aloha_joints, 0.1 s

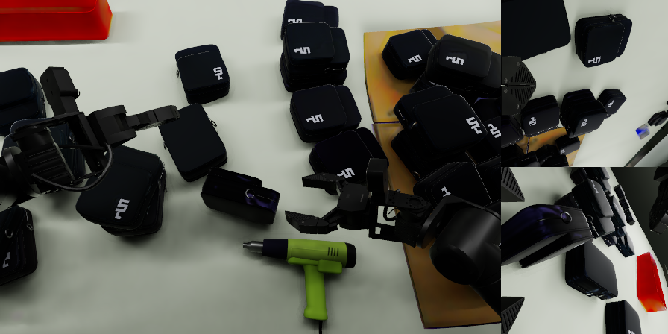R joints -2 -51 22 -125 -58 36 24, 374 -32 106, 24 88 -42, 83 -41 -37, 108. L joints -18 86 -19 -124 140 21 27, 495 215 251, 62 -51 -60, -1 -77 64, 0. Camera 160 47 779, 39 1 -92, 3 -100 0
[-0.316, 1.504, -0.323, -2.170, 2.451, 0.373, 0.464, 0.00, -0.031, -0.898, 0.379, -2.177, -1.011, 0.622, 0.424, 1.00]

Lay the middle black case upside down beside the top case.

[-0.309, 1.520, -0.317, -2.149, 2.370, 0.380, 0.365, 0.00, -0.074, -0.934, 0.459, -2.176, -0.765, 0.480, 0.563, 1.00]
